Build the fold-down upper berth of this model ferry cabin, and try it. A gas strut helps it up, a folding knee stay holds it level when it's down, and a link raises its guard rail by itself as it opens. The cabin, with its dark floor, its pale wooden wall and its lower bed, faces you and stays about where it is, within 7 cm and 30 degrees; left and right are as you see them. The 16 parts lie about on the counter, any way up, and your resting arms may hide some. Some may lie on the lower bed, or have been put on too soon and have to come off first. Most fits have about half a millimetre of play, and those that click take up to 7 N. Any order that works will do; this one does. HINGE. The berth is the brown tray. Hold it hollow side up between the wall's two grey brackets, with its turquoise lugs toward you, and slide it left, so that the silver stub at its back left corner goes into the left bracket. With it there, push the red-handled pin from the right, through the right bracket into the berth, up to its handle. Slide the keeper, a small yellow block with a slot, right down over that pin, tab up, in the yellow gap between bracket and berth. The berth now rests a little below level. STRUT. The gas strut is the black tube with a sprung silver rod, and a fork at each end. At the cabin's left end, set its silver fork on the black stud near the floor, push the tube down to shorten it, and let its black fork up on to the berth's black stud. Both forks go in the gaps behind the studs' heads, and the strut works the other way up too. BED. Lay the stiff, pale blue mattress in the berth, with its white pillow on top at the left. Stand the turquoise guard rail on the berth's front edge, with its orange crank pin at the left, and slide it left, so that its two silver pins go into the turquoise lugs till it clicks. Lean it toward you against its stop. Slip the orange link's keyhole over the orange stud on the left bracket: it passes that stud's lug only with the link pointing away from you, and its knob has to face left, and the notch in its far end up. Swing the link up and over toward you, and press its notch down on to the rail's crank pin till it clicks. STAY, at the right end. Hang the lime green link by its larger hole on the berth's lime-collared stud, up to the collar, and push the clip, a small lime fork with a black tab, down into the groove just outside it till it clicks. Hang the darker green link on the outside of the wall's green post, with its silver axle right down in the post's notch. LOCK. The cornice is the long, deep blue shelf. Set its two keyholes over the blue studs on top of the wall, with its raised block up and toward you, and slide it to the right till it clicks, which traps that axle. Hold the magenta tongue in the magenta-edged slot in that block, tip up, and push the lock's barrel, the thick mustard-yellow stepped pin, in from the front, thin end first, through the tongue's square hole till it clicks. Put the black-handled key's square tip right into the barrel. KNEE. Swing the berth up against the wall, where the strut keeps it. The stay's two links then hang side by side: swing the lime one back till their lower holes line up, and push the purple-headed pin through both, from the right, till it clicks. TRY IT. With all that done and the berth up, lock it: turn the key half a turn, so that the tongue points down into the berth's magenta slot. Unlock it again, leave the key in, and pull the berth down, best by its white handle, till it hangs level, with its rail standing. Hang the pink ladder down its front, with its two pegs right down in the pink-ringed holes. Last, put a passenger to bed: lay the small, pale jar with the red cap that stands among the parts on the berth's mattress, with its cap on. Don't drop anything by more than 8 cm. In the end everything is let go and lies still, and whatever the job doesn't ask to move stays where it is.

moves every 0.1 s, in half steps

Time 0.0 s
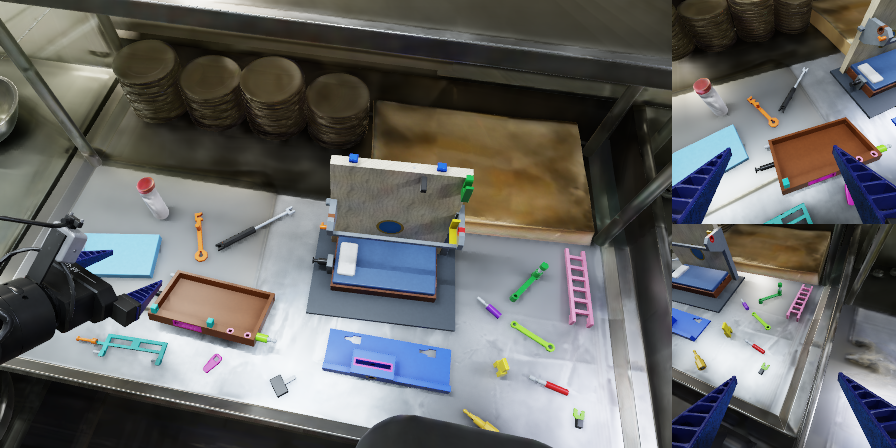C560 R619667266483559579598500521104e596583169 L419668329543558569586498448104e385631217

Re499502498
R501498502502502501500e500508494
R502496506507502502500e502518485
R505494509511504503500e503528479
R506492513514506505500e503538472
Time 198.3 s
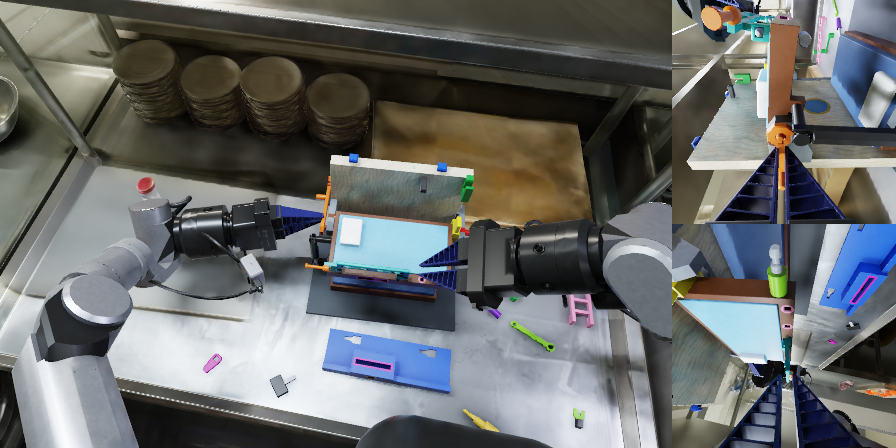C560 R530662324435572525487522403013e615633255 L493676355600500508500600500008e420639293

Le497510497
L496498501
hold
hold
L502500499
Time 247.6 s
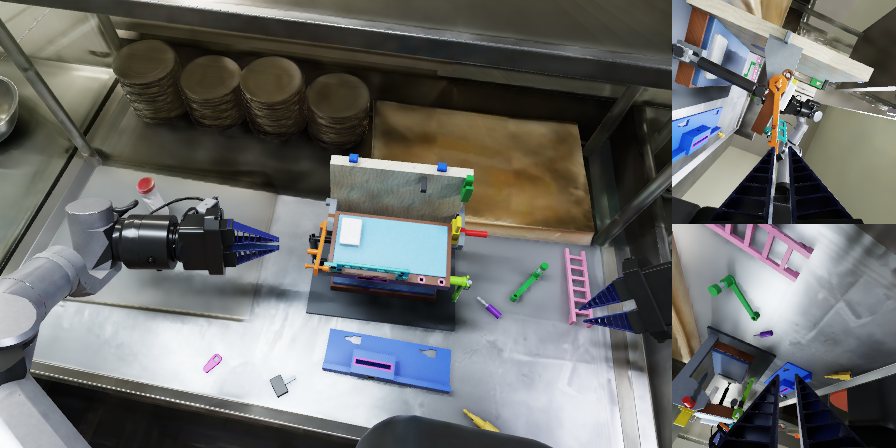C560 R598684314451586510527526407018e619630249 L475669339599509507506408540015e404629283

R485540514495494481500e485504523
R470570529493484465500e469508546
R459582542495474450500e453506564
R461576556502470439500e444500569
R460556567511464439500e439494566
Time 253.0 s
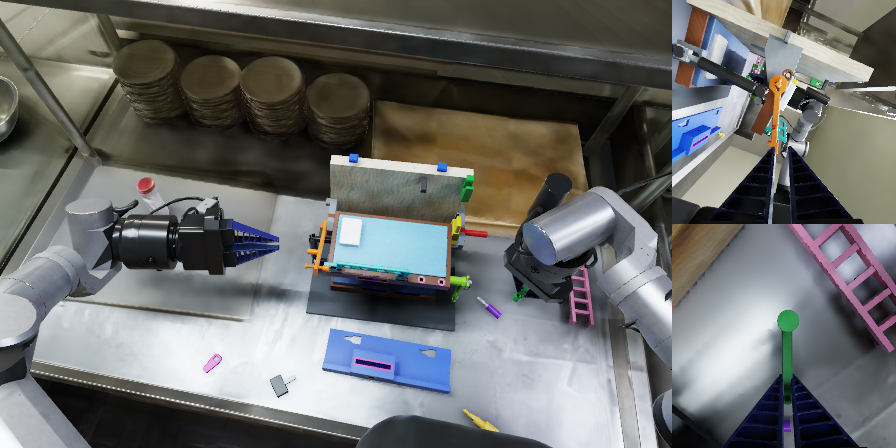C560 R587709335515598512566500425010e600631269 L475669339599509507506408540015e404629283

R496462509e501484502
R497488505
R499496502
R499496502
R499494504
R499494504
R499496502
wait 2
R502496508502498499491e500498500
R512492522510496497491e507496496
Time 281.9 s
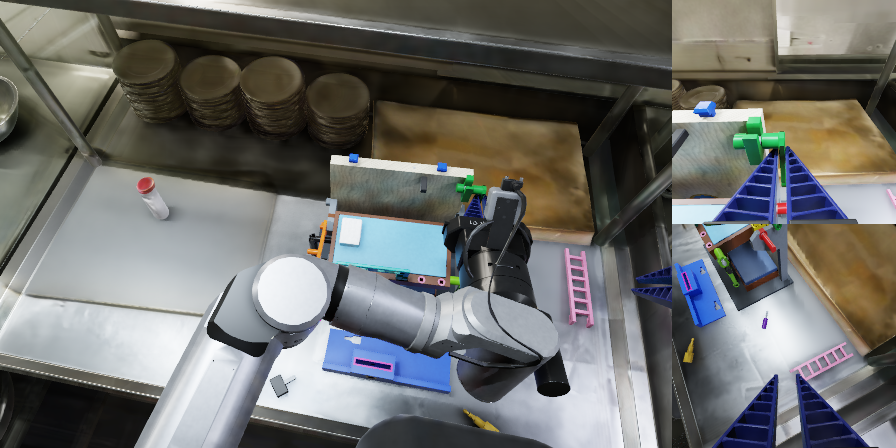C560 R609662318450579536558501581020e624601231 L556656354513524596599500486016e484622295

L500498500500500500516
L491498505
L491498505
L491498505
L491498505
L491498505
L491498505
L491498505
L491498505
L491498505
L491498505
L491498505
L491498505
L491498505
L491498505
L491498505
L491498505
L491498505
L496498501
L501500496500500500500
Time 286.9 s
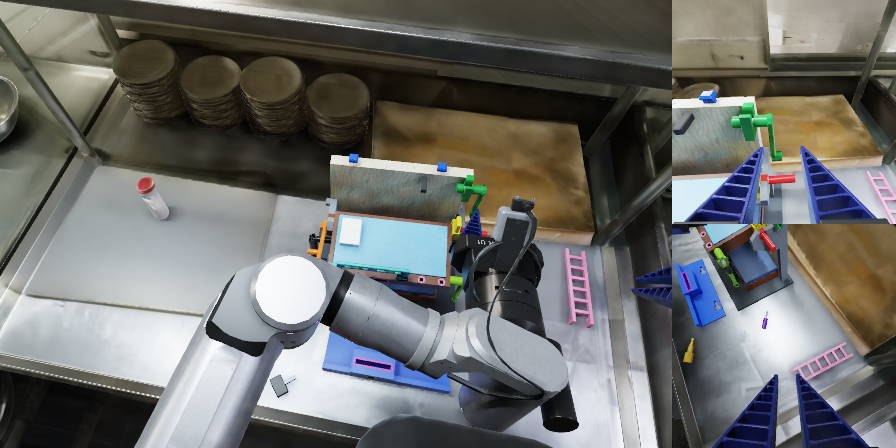C560 R609662318450579536558501581020e624601231 L558653345518525595598498482039e484622295

L521502515495510495500e486502508
L525500516494514493500e480504510
L528498519496516493500e476504511
L531496516496518493500e474504511
L535492515495522491500e472504512
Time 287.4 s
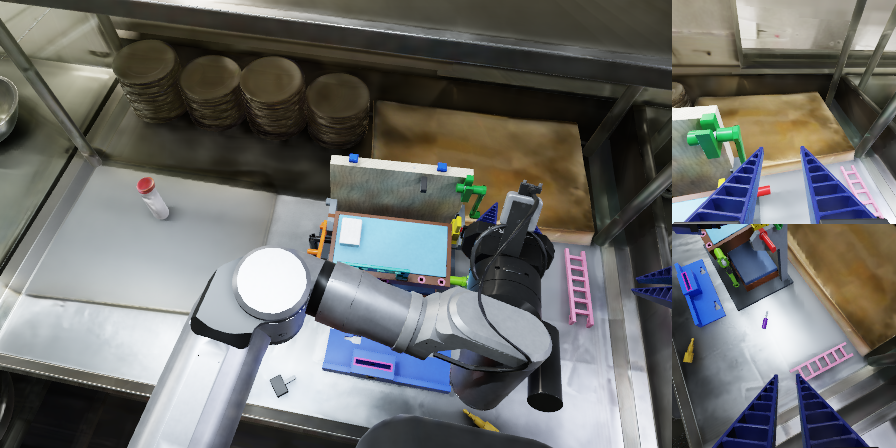C560 R609662318450579536558501581020e624601231 L566653348534527590594491467039e479623297

L536488517497524488500e468504513
L537486515497524488500e466506513
L538482511497526488500e466506511
L534474510499528488500e462506512
L529468509503528487500e457506511
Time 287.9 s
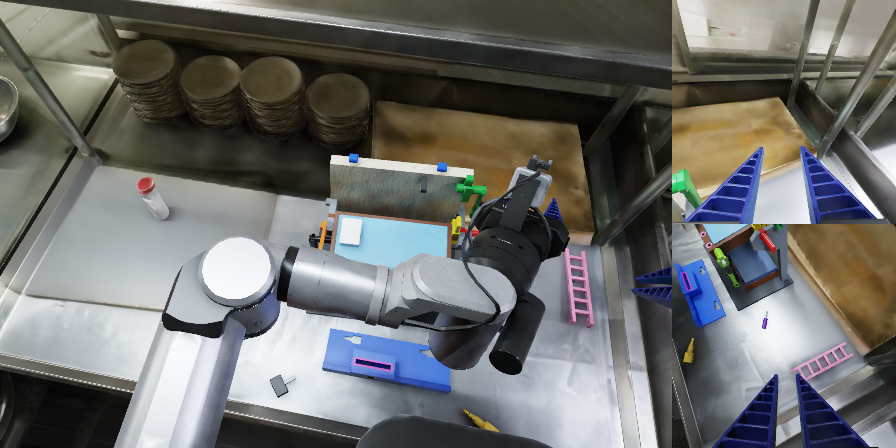C560 R609662318450579536558501581020e624601231 L576649350556525579583481447039e472624300

L528464505505530486500e457508511
L524460498505532486500e457508509
L515456496507532486500e455506508
L510452491508532485500e454506506
L505452486511532487500e453508504
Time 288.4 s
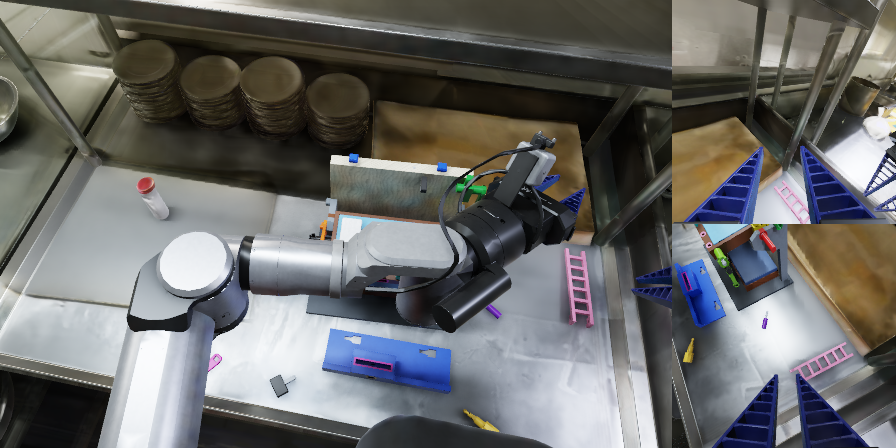C560 R609662318450579536558501581020e624601231 L583637347582511556557476422039e459625302

L497450482513532488500e453508504
L487450476515532488500e453506502
L481450474515532488500e452506500
L475454467516532490500e452506498
L468456465518530489500e454504498
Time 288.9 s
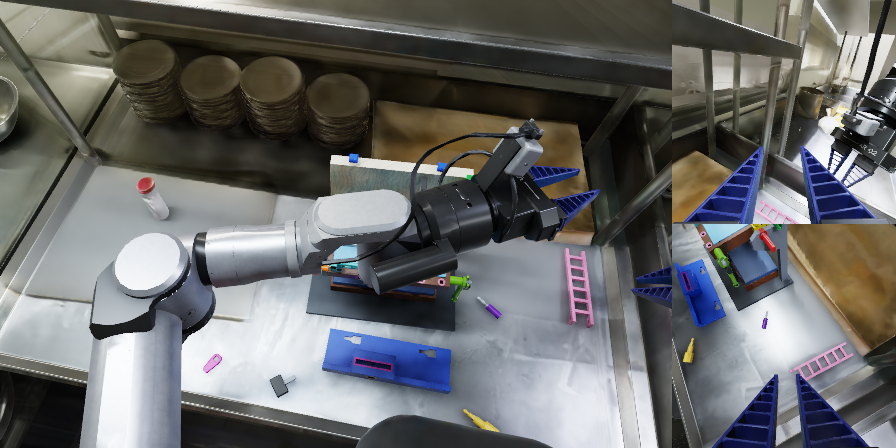C560 R609662318450579536558501581020e624601231 L581625339595496531530483406039e449627303

L460462465518530491500e453504496
L456470460519530493500e455502495
L452470459521526492500e457504493
L450476460519526493500e459504492
L448482454517526493500e463502491
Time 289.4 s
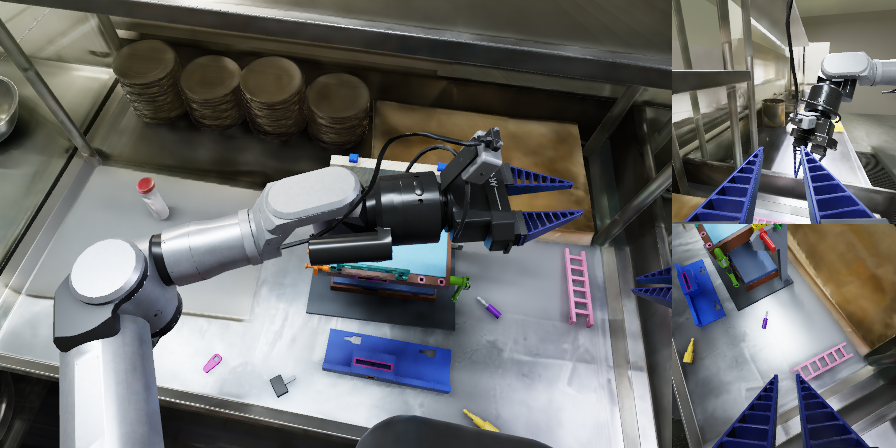C560 R609662318450579536558501581020e624601231 L569616325599485499499500400039e437628301

L445488459517524495500e463502491
L445492457518524497500e464500491
L446494461518522497500e468500490
L448498466516518498500e470500489
L451500470514516498500e473500491
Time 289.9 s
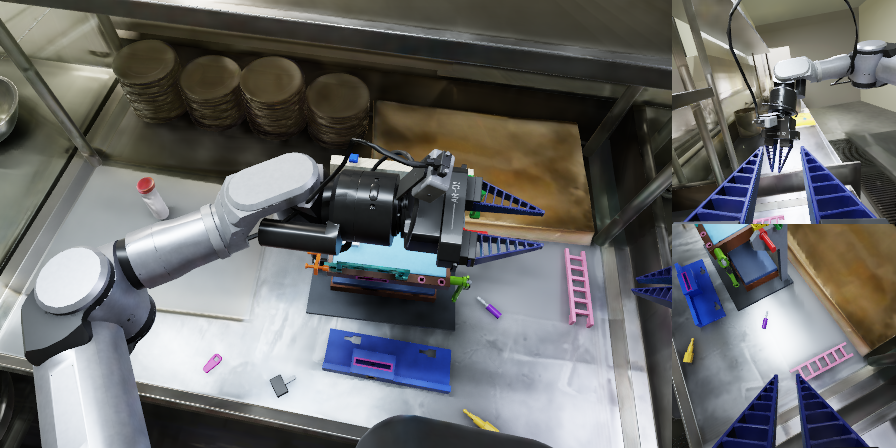C560 R609662318450579536558501581020e624601231 L556615314596484476478515404039e429628299

L454502469512516499500e475498490
L459504472510514499500e479498491
L465504478510510499500e481498493
L473504482508508500500e486500493
L480502487506506498500e491500496
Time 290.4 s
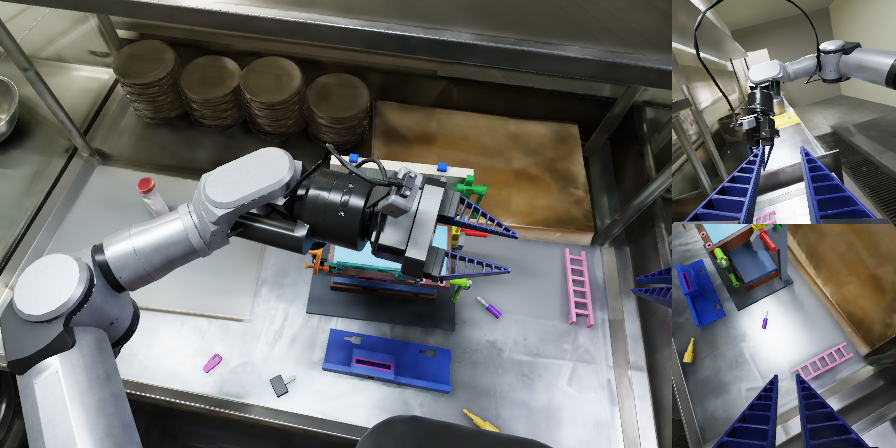C560 R609662318450579536558501581020e624601231 L547615307593486465469523408039e425627297

L486502495e495500497
L494502500e498500499
hold
hold
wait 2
L490510509501500502500e493500498
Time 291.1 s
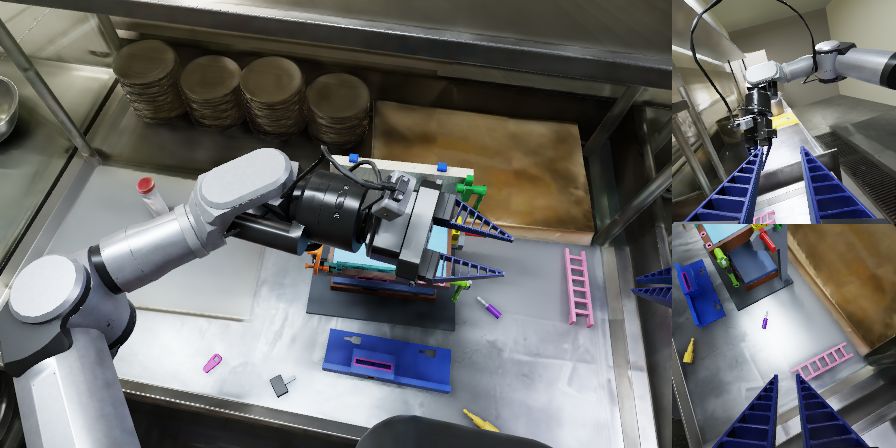C560 R609662318450579536558501581020e624601231 L545616306592486463467524409039e423628296

L464534522499494504500e474508486
L432572541496488509500e447518471
L402604545493484514500e428524455
L380626538493482519500e418520441
L361640521490484523500e414510428
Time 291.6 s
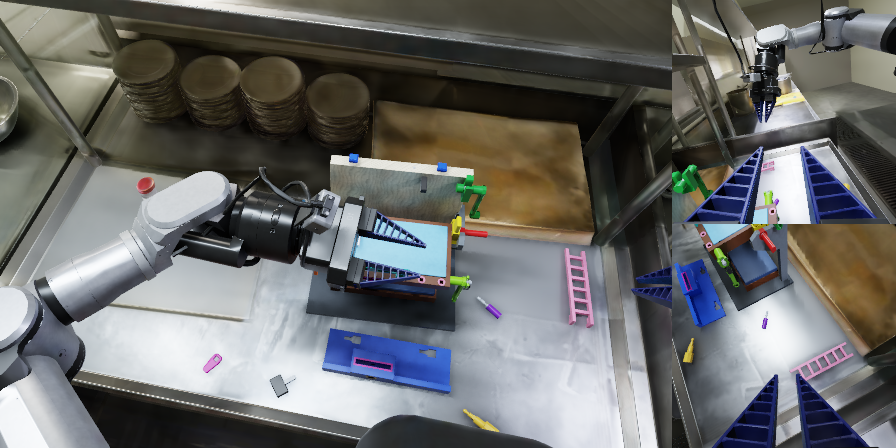C560 R609662318450579536558501581020e624601231 L522639315597496475476517404039e408631286

L355644499489486528500e419498422
L358636480489488530500e429486422
L370618462487492528500e444476428
L389594455488496526500e457472441
L414568457489498522500e472474456
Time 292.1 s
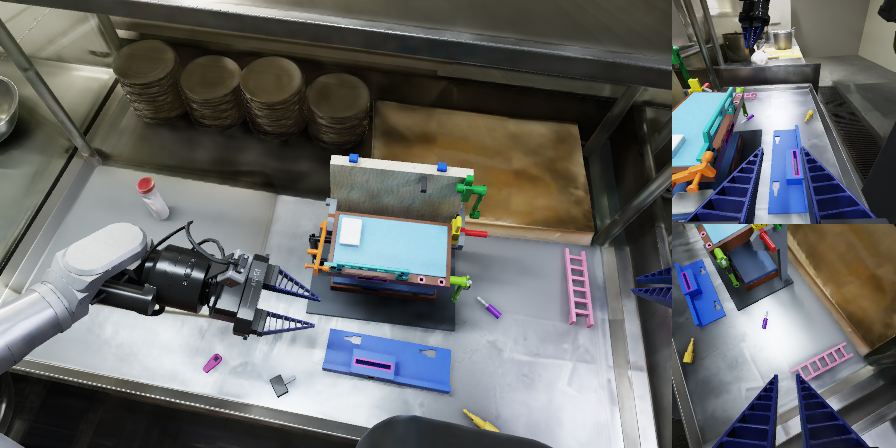C560 R609662318450579536558501581020e624601231 L490669308597518482481502402039e393627269

L451538472493500512500e485482475
L482516486e495492491
L495504497
hold
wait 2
L509520502e503514503
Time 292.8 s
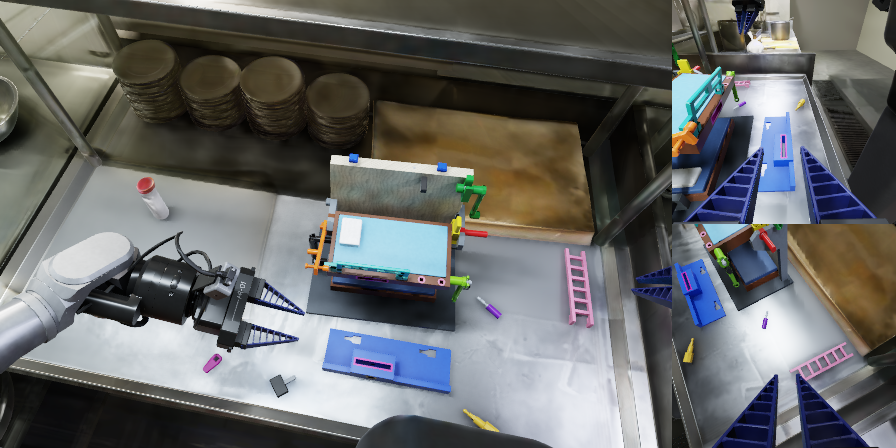C560 R609662318450579536558501581020e624601231 L486673305596521481481499402039e392627267

L534566503500498500500e512550515
L569612496e528592526
L592632482e541610528
L594620473e548600524
L566578476e535566515
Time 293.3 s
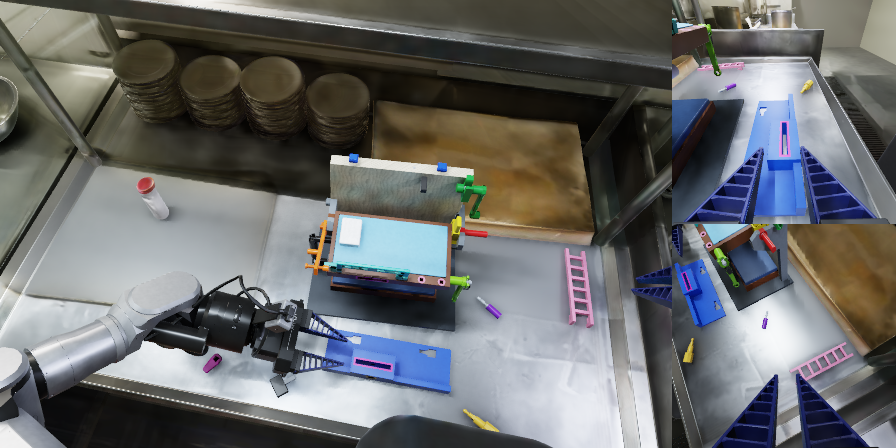C560 R609662318450579536558501581020e624601231 L502698303596521482482499402039e399646272

L528530490e516526506
L506506500
hold
hold
hold
L506508500500502500524
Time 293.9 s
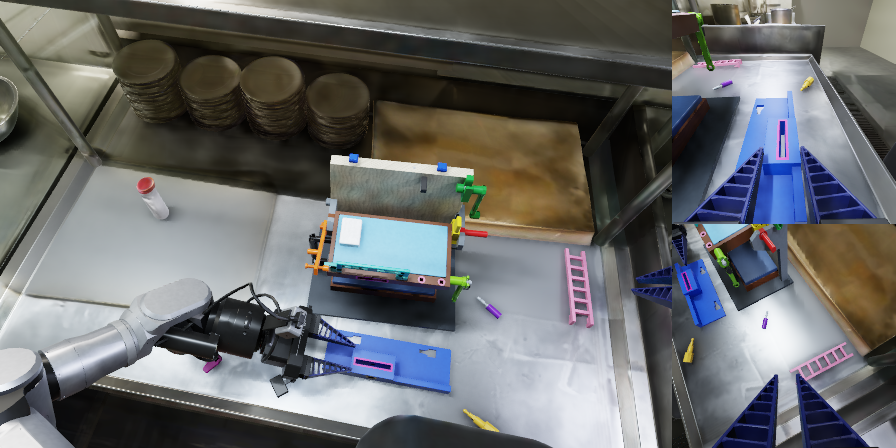C560 R609662318450579536558501581020e624601231 L506702301596521482481499402044e401649273

L512516499500502500524
L514520498500500500514
L512520499
L508512498
L506510498
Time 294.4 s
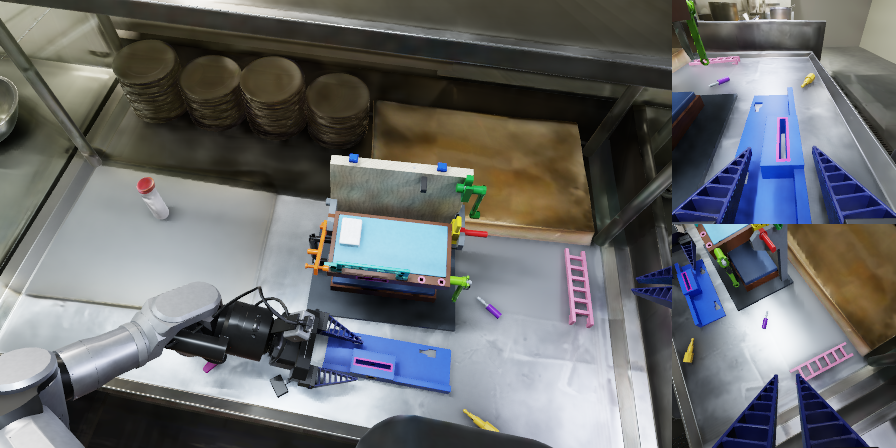C560 R609662318450579536558501581020e624601231 L509705301596521481481499402063e403652274

L506510498
L504508499
L504508499
L506510498
L506508498
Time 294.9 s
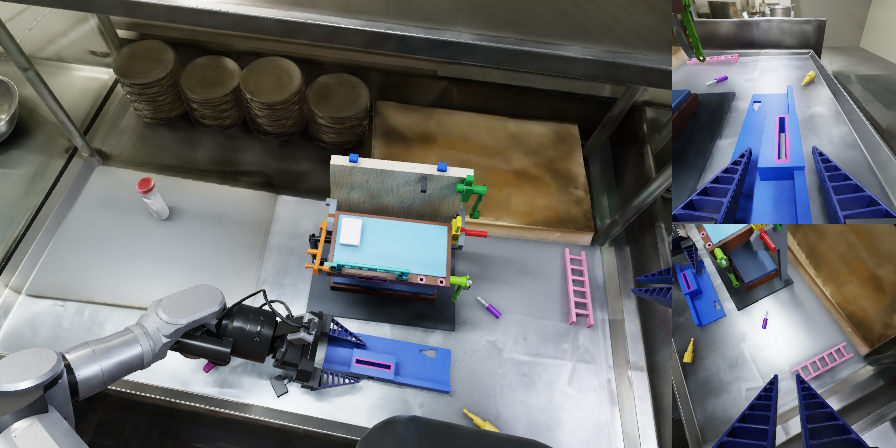C560 R609662318450579536558501581020e624601231 L510707300596521481481499402063e404654274

L504508501
L504510501
L504508499
L502504499500500500460
L502502499500500500460
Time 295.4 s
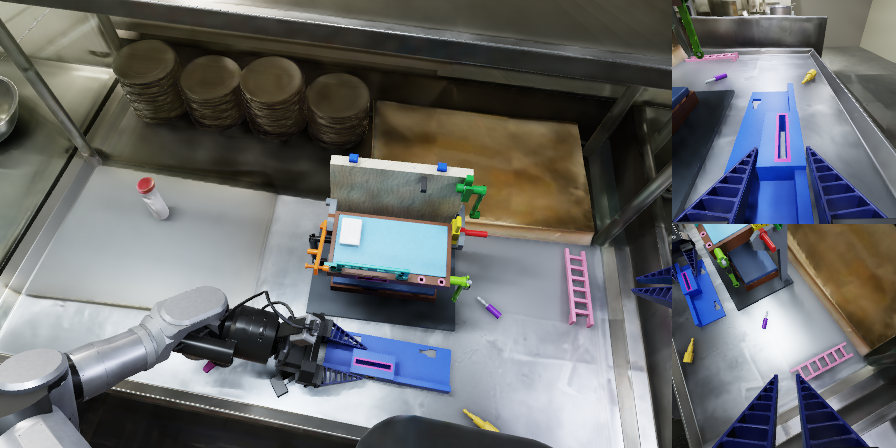C560 R609662318450579536558501581020e624601231 L511709300596521481481499402046e405655274

L502502499500500500460
L500502500500500500460
L500502500500500500460
L500502500500500500460
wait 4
L488490507e494490500
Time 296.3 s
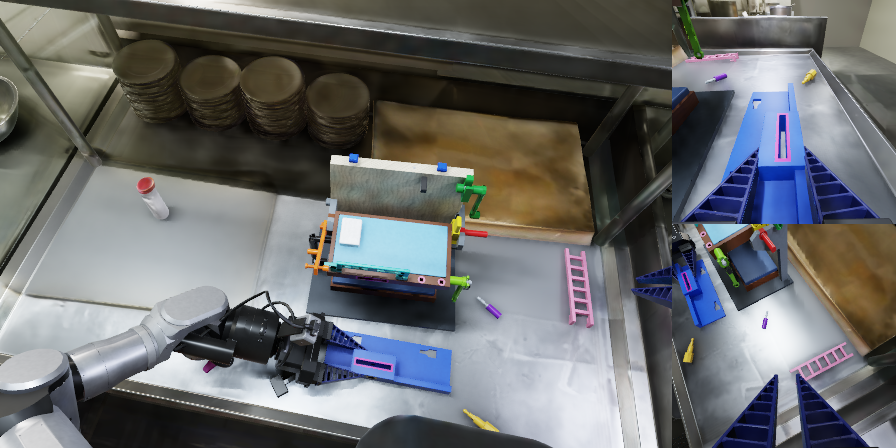C560 R609662318450579536558501581020e624601231 L511709300596521481481499402042e404653274

L457462526504500501490e480466501
L417420547508502500490e465434499
L395378557510504499490e457408495
L385354551513506501490e457394487
L389340536516508500490e461388477
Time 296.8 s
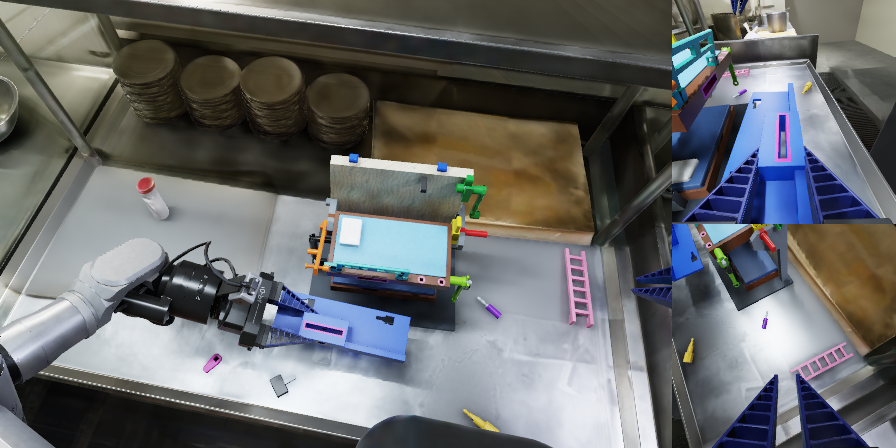C560 R609662318450579536558501581020e624601231 L487683310595523479477506403042e396636272

L405348517516508500490e470396473
L428374503513508501490e480416472
L460420496509504502490e489448480
L485464498e495478491
L499488496
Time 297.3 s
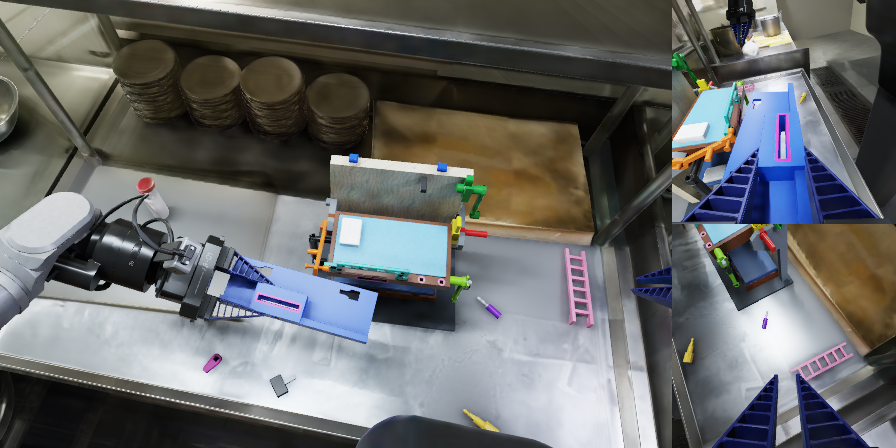C560 R609662318450579536558501581020e624601231 L474662312594526477473514405042e392620267

L501494498
L501494498
L501496498
L501496498
L501496498
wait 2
L502494508e503504505
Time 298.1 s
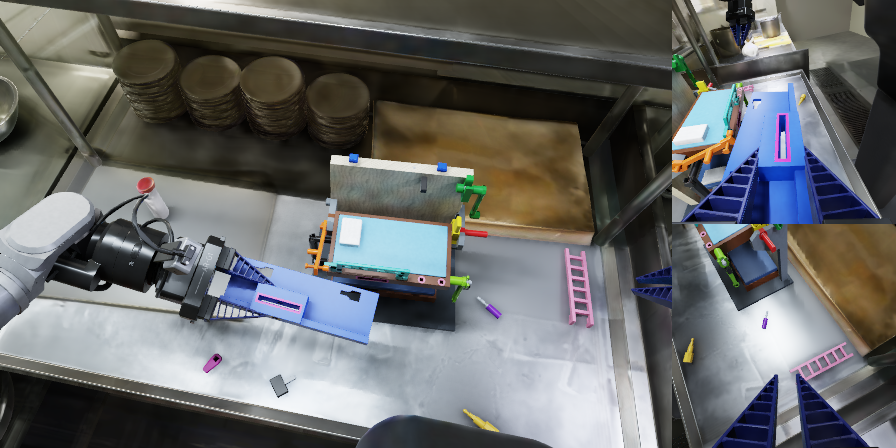C560 R609662318450579536558501581020e624601231 L474661311594525477473514405042e392620268

L507482527500498500490e509508516
L517466556500494500490e518514530
L526448574498492499490e528514542
L535428586498492499490e537512554
L543414590496490499490e547504560
